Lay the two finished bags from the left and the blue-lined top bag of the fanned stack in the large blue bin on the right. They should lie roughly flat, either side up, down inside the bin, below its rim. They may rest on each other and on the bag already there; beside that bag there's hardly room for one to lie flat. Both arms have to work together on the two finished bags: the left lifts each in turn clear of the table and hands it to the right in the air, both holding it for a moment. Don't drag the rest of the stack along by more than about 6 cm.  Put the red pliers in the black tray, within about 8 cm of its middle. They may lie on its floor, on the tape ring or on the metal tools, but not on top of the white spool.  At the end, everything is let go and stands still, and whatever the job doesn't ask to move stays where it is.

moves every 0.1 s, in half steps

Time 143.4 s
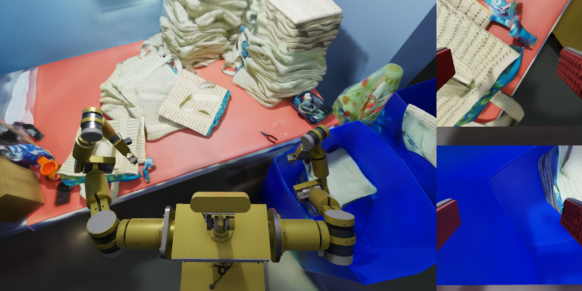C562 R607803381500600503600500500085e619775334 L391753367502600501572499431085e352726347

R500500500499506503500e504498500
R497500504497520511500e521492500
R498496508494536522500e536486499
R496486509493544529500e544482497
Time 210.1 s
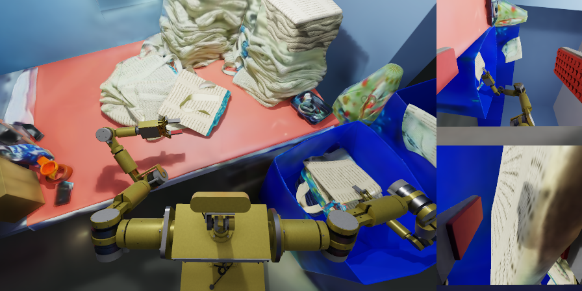C562 R686823348470548583528587460057e682716297 L452747409598508517507401510082e407771340

R502524492494502501531
R502528492494502501519
R501526493494500501507
R502526492494500501500
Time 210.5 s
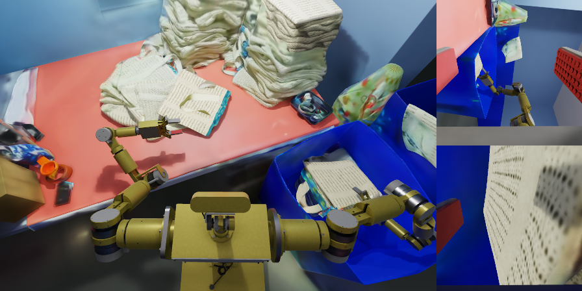C562 R686829347471551581527585455081e681719298 L452747409598508517507401510082e407771340

R502526495496502500500
R501526493494502501500
R501524490494502501500
R503522489494502501500
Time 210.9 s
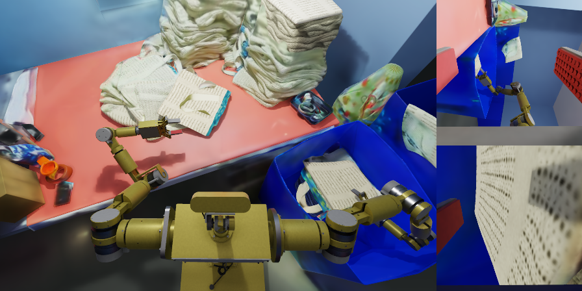C562 R687834345472555579525584451081e681722299 L452747409598508517507401510082e407771340

R505518488494502501500
R504516486493502499500
R505514484493502499500
R507510483494502501500
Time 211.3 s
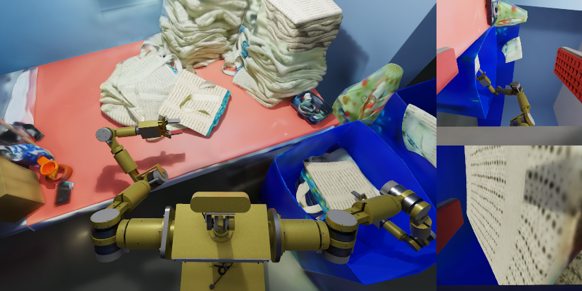C562 R688837343473558577525581447081e681722300 L452747409598508517507401510082e407771340

R507506480494502501500
R508504477493502499500
R507502476493502499500
R508500477494502501500
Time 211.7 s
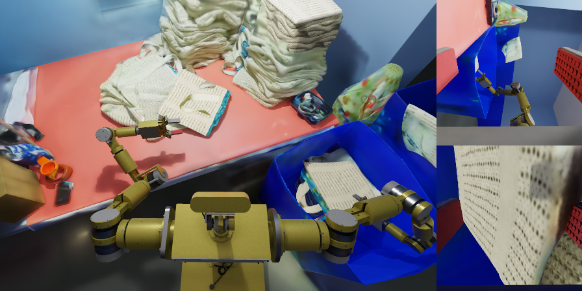C562 R689838337474562574524578442081e681721299 L452747409598508517507401510082e407771340

R506500485
R505500488496500500500
R505500484494500501500
R506500485496502500500
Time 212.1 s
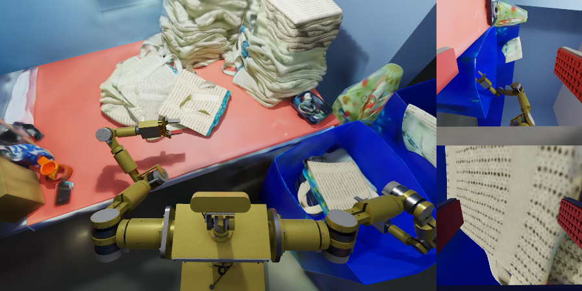C562 R691838334474565572523576439082e681719299 L452747409598508517507401510082e407771340

R506496485496502500500
R505490484
R505484488497500499500
R504480491
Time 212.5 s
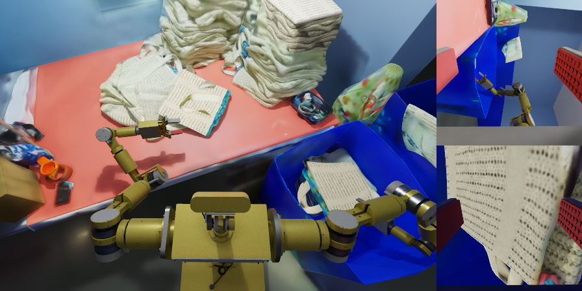C562 R692836331474567570523575437082e681716298 L452747409598508517507401510082e407771340

R504474495
R503474494
R501486497
hold
